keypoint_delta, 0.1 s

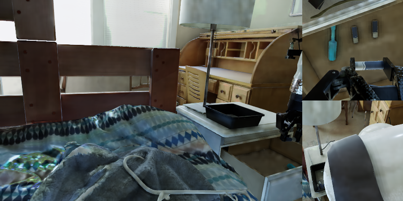R 514 298 682, -4 100 6, -100 -3 -9, 50. Camera 359, 1 25 97, 100 -4 0

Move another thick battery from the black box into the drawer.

R510552524463498498544501508
